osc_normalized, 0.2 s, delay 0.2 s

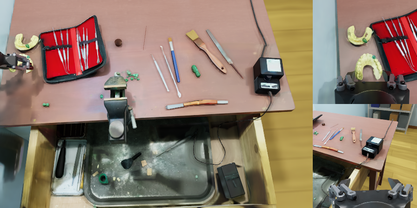R 295 -450 106, 74 31 -60, 39 -92 0, 90. L 583 353 46, 34 -3 -94, -8 -100 0, 66. Camera 169 -25 719, 38 -2 -93, -6 -100 0

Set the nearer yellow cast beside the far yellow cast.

[0.000, 0.000, 0.000, 0.000, 0.000, 0.000, -1.00, 0.006, 0.002, -0.081, -0.003, -0.001, -0.001, 0.33]
